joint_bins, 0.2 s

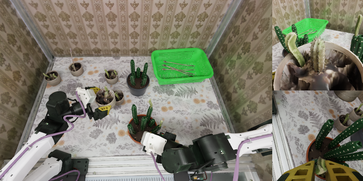R joints 101 48 56 -57 36 9, 56 -74 257, 48 63 -61, 88 -35 34, 10. L joints -18 48 29 6 42 10, 237 107 253, 47 -86 -17, -88 -48 -1, 83. Camera -91 -12 840, 54 -3 -84, -3 -100 2

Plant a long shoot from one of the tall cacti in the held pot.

128 132 144 118 128 128 18 128 128 128 128 128 128 198
